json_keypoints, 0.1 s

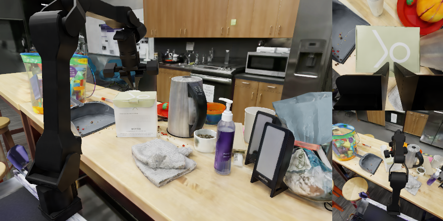R 385 123 196, 31 17 -93, 57 -82 4, 8. Camera -163 -399 362, 78 54 -33, 57 -82 -1
{"arm": {"points": [347.7, 103.0, 308.7, 377.4, 134.5, 195.9, 393.3, 111.4, 197.1]}}

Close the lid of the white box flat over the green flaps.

{"arm": {"points": [365.4, 102.5, 314.2, 384.8, 137.5, 197.7, 427.9, 103.3, 208.1]}}
